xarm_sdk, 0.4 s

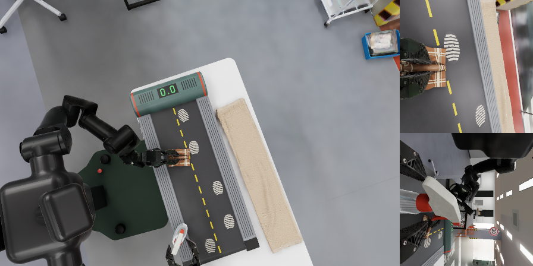R 332 -247 242, -15 99 -5, 99 15 0, 70. L 409 98 80, 76 -16 -63, -21 -98 0, 12. Camera 490 21 1477, 4 12 -99, 97 -25 1
right.set_servo_cartesian([331.6, -247.5, 242.4, 178.5, -87.0, 100.3])
right.set_gripper_position(627)
left.set_servo_cartesian([409.2, 97.8, 80.4, -179.6, -50.8, -12.5])
left.set_gripper_position(104)

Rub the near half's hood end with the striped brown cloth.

right.set_servo_cartesian([331.5, -247.5, 242.5, 178.6, -86.9, 100.2])
right.set_gripper_position(630)
left.set_servo_cartesian([415.0, 29.3, 80.3, -180.1, -50.8, -17.1])
left.set_gripper_position(0)
